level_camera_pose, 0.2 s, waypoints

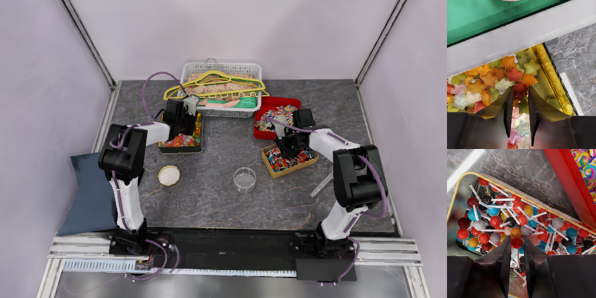R 193 944 518, -37 86 34, 67 0 74, 14. L -172 961 665, 32 68 66, 90 0 -43, 17. Camera 989, -4 87 50, 100 4 0
R548736380463586534567500574014 L457740416532568566590500457017

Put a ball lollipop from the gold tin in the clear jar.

R548736380463586534567500574005 L457740416532567567590501457005
